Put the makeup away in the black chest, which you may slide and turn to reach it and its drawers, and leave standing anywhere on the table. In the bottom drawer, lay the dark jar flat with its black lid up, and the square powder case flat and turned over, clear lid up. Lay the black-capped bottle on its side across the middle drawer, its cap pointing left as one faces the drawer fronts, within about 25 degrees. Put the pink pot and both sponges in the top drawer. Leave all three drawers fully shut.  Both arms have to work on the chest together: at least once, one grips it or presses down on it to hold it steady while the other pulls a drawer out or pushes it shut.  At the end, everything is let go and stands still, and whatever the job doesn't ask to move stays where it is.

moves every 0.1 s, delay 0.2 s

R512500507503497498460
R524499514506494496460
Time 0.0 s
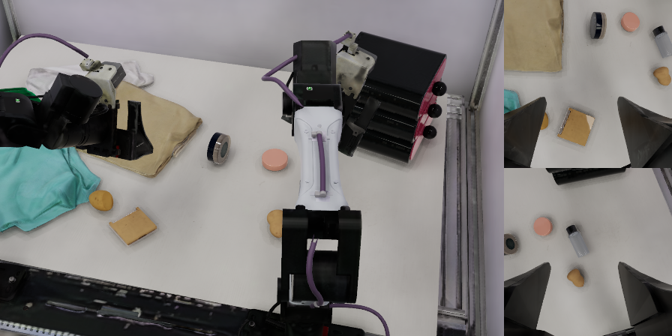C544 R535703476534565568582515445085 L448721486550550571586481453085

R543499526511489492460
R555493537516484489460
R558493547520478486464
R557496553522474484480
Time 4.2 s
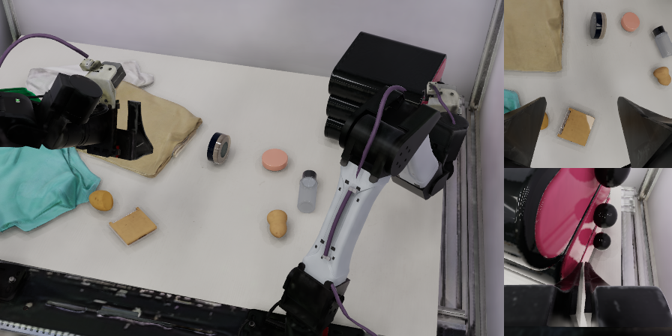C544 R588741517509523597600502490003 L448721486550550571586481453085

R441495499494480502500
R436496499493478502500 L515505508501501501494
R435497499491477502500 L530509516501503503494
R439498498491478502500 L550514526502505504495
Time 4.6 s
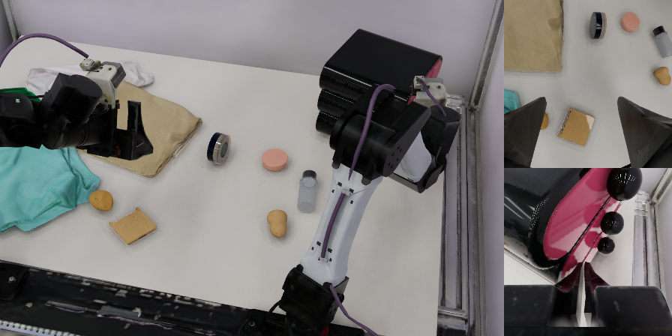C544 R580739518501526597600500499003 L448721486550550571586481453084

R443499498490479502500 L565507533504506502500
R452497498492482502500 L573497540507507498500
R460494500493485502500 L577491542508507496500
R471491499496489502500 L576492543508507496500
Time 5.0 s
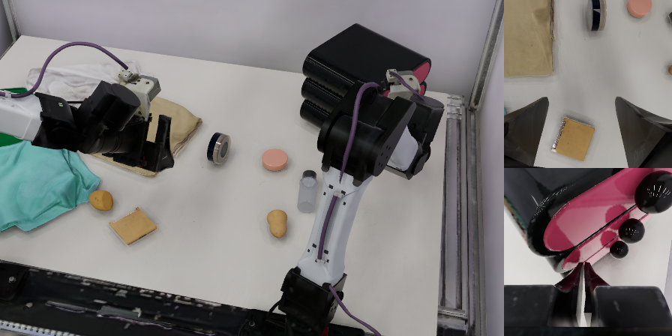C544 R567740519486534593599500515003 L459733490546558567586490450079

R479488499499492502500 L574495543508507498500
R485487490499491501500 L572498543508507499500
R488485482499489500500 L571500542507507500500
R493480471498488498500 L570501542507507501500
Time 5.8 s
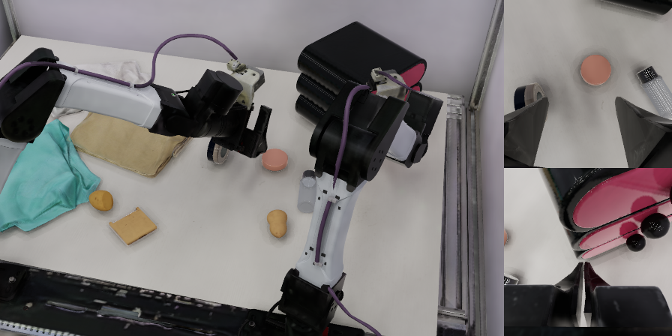C544 R561739513473543586596500529008 L504742512553554565579498438079

R515459488496487494506 L516528517502503504500
R514461497496488495500 L501519510501502503500
R513466503496489496500 L500503509
R508481509496491498500 L501494509
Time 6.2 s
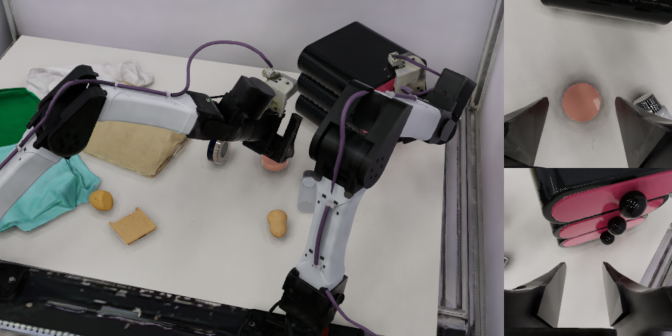C544 R571726510472546584592489536046 L516752518553556564576503435079

R504493511496493501500 L500493509
R497502504496495503500 L500493509
R493503499497496504500 L501493509
R492502494497497504500 L501494506
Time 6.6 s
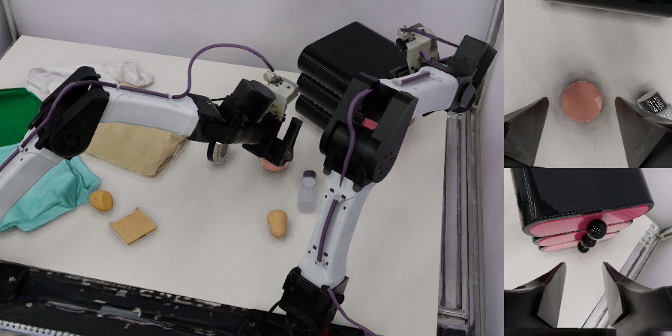C544 R577717516471548583589481542046 L516753518553556563575504434079

R492500495498497504500 L502495503
R492499495498498504500 L503496500
R493499496499498504500 L503497499
R493499497499498504500 L502498499
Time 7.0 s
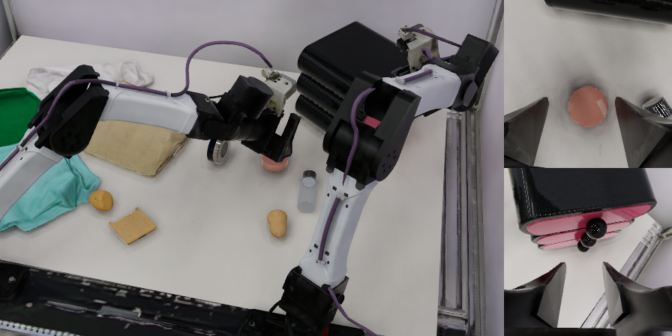C544 R577718516470549582588482544046 L515753520554555564575504434079

R494498498500498503500 L502498499
R496498499 L502498499
R498498500 L502498499
L501498499
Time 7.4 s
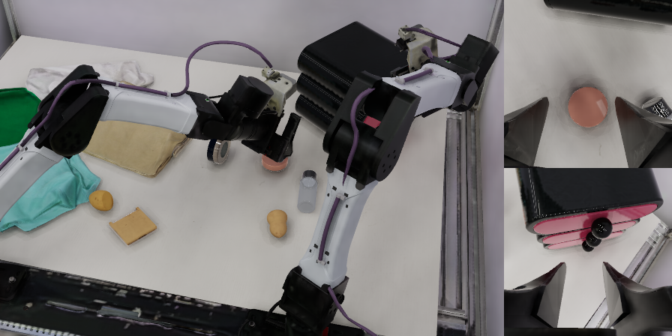C544 R576718515467550580588485545046 L515752520554555564575504434079

L501498499
L501498499
L501498499
L501498499
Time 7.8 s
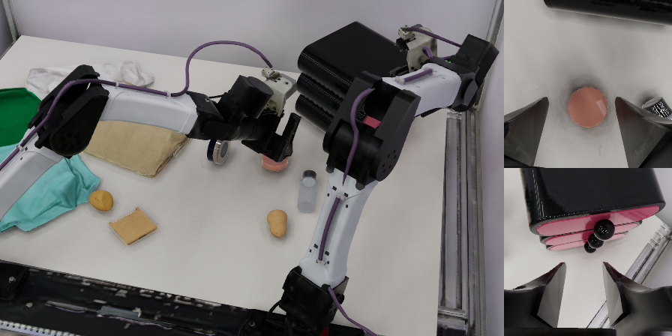C544 R575718515466549580588486546046 L515752520554555564575504434079

L501498499
R504501508502497496500 L502501498500504500500
R506503516504493493500 L503505497500508500500
R509506526507489489500 L505514496500514500500
R508513531507486487500 L504523495500518500500
R499518531505488490500 L499531497500514502500
R493518530504491493500 L495534499500509503500
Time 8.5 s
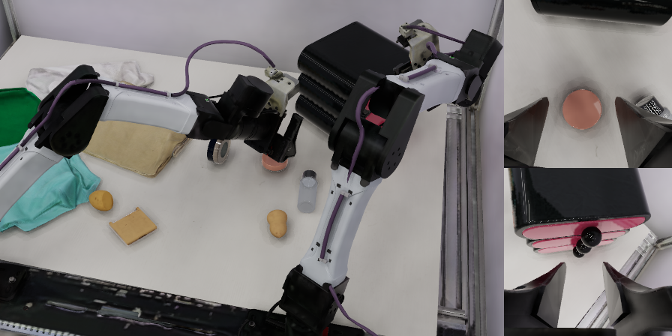C544 R578717520465547581584477549046 L518752519560553560570502429079

R488515525502495496500 L494531501500505502500
R489511524502497497500 L494530500499503502500
R496505517502499497500 L492528500498501503500
R501503511 L492525501498501504500
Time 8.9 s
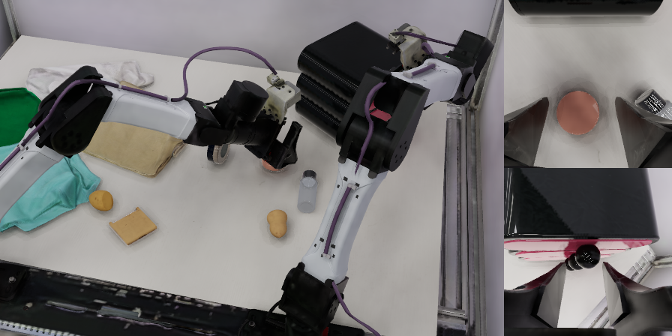C544 R576723528460547578577471557046 L519756518566552555563502422079

R505502506 L490522502498500504462
R505503504 L490520502498500504462
R505503503 L490519502498500504472
R505503503 L490520501498500504500
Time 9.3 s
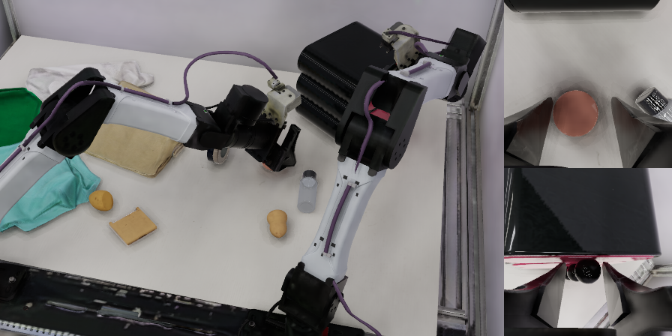C544 R574723530459547578576469558046 L519757518566551554562502422056

R505503503500502499469 L490520501498500504500
R504503502499502500469 L490519501498499504500
R502503501499502500477 L490506499498499505500
R501503500499502501486 L491493498498499506500
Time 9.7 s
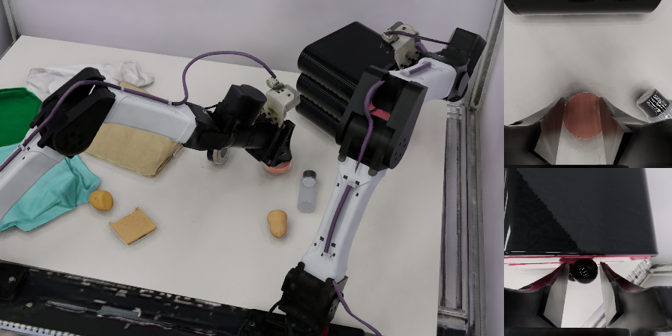C544 R575723531460546579575468557035 L520757518568550554562501421041

R501503500499502501486 L486475500498499506500
R501503500499502501486 L482457503498499506500
R495503495499508501490 L468441510498498505500
R490503490499515501490 L459427518500497503500
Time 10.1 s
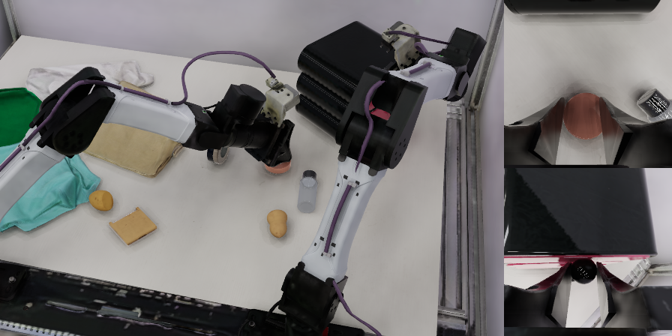C544 R575723532461546579576467557030 L519757519567552553562502421041

R483503484499522501490 L453413524502496498500
R477502481497527501490 L450406526503496495500
R474503481497529502490 L450408525503497494500
R474503482497531503490 L450415522503498495500
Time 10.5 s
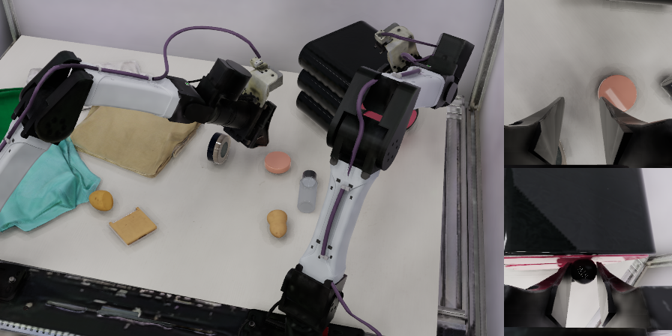C544 R573723530471545585582465546030 L505748525560559554565504424041

R474503483497532503490 L450423520502499496500
R475503483498533504490 L449427518502499497500
R475502484498534504490 L454432514502500497500
R477502483498534504490 L459434511502500497500
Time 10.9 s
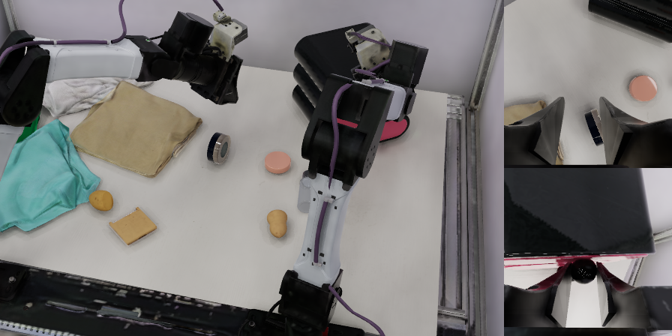C544 R563724527495546589590464524030 L489729535558557558569503428041

R478503485498535504490 L476444503503502496500
R479502485499535503490 L492450497504503495500
R480502487499536503490 L502455494505503494500
R481502487500536502490 L506456493506503494500
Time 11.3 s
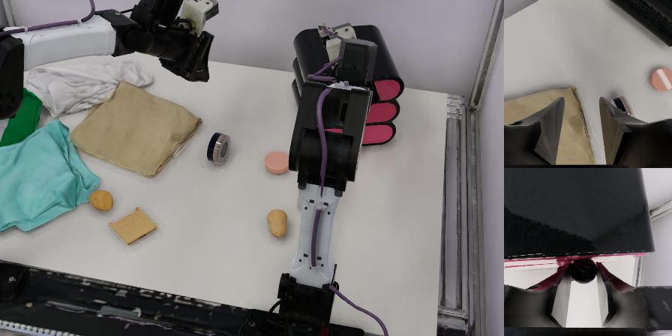C544 R552724527519547586594465499030 L476722541554560558571503430041

R483502489499536502490 L507454495506503493500
R485502494499537502490 L507454496507502493500
R486501498499537501490 L507456496507502493500
R487501498499537501490 L505465497506501494500
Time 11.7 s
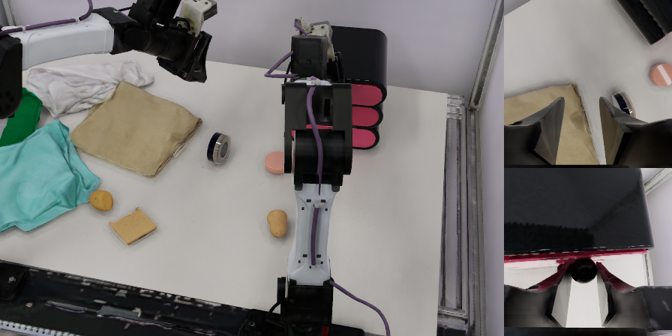C544 R542724527542547578590465473030 L475721540555561557570503429041

R484501488499535500490 L503482498503501496500
R481501477499532499490 L503499499
R479501459499524499490 L502511501
R478501448499516499490 L502513502
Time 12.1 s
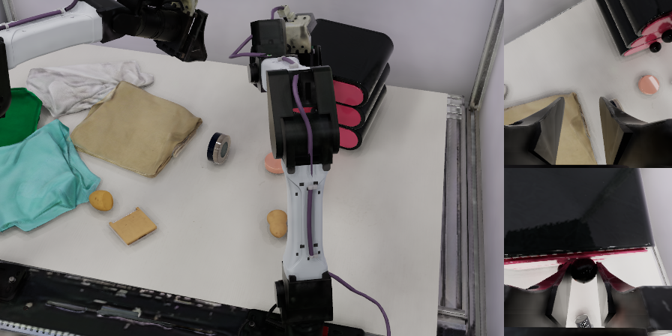C544 R534724531562547563579466448030 L476708540560553560570503428041

R479501441498510498490 L502512502
R478501438498507499490 L501512502
R479500438497505499490 L501512502
R481500441497505499490 L501512502
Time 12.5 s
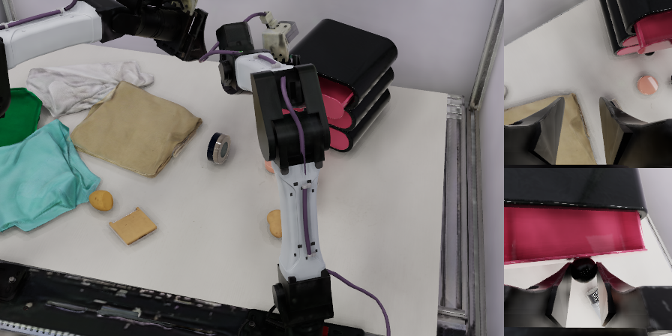C544 R524724522570546555571466438030 L476708540560553560570503428041

R483500444498504499490 L501513501
R485499446498504498490 L500510500
R487499449498503498490 L499506499
R489499452498503498490 L499502499
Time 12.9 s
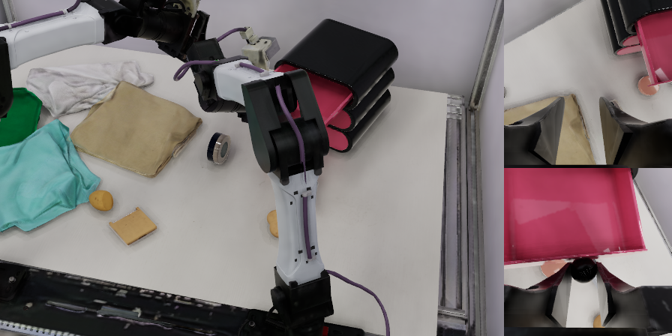C544 R515724509570547554570467437030 L477710540560553560570503428041

R492499455498503498490
R493499458498503498490
R499498465497503498490
R505497473497503498490
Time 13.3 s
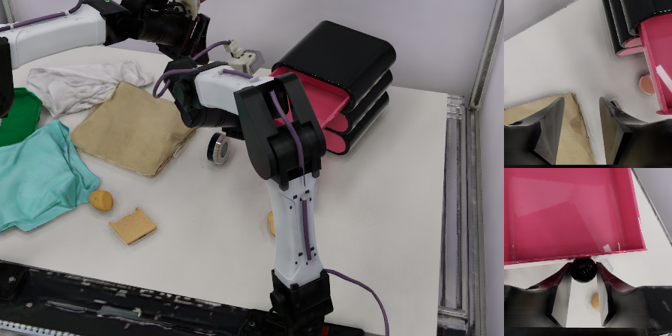C544 R508724499571546554570467436030 L477711540559554559570503428041

R510496480497502498490
R511496484497502498490
R510496486497502498490
R510496486497502498490
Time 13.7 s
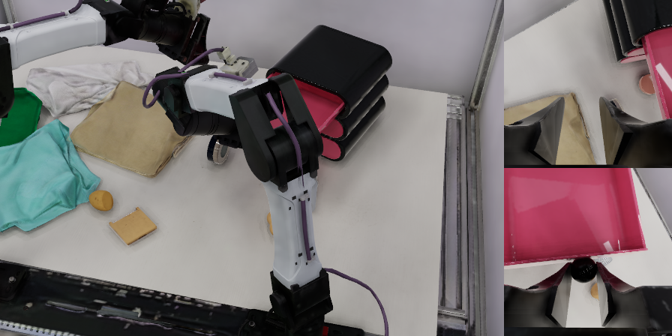C544 R506724495571546553569468436030 L477711540559554559570503428041

R510496487497502498490
R509496489497501498490
R507497492498500498490
R505498496498500497490
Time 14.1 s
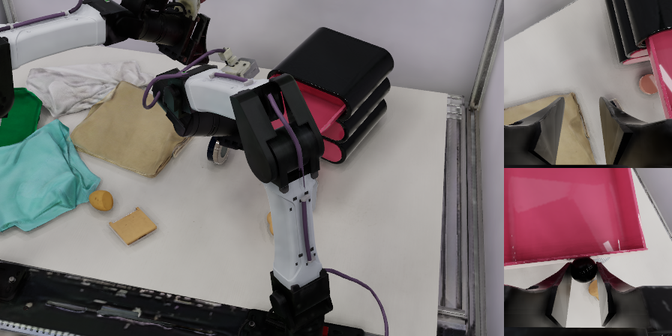C544 R507724493571547552569468435030 L477711540559554559570503428041

R503498499499499497490
R503498501499499497490
R502498501499499497490
R502498501499499497490
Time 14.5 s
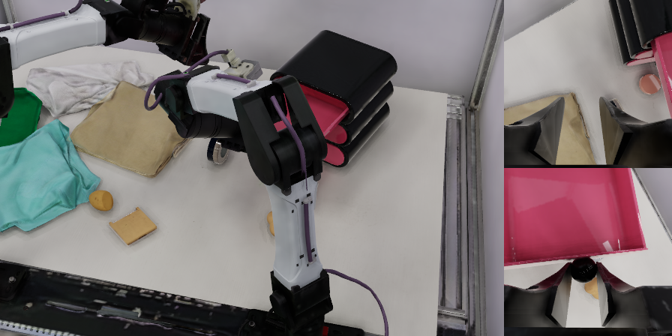C544 R507724492571548551569468435030 L477711540559554559570503428041

R502498501499499497490
R502498501499499497490
R502498501
R502498501
R502498501
R502498501
R502498501
R511498514
R520498527
R530498542
R534498551
R533499555
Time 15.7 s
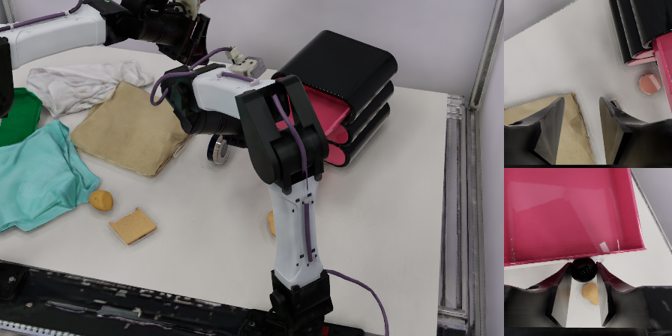C544 R511724495572547551568464436030 L477711540559554559570503428041

R530500558503498502490
R523501555503497502490
R518499552503496502490
R512499545503496502490
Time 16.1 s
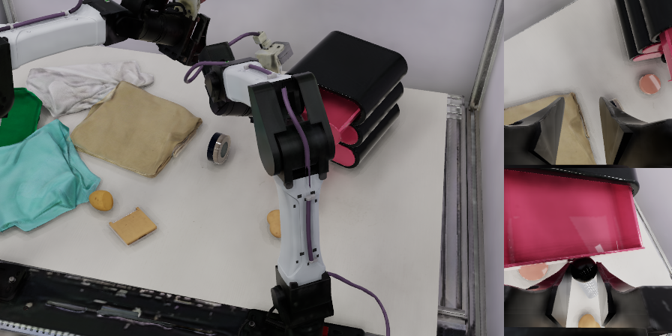C544 R524724507574546548566462435030 L477711540559554559570503428041

R508499539503496503490
R502500530503496503490
R497500523503496503490
R493500517503496504521
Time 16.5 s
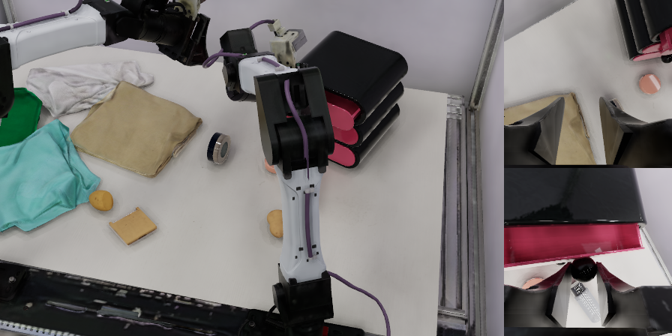C544 R530724516575546548565461435030 L477711540559554559570503428041

R492500516503497504521
R492500515504497504519
R491500517506498506500
R485501507506498506500
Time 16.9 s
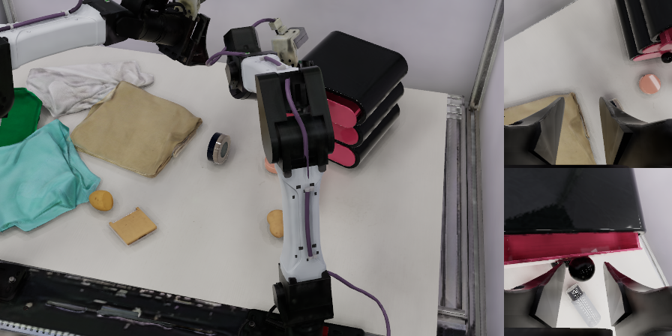C544 R532723517575545548565458437049 L477711540559554559570503428041

R479501498506499506500
R481499480508494510500
R485496465509490514500
R501490453513483521500 L514511492500504500538
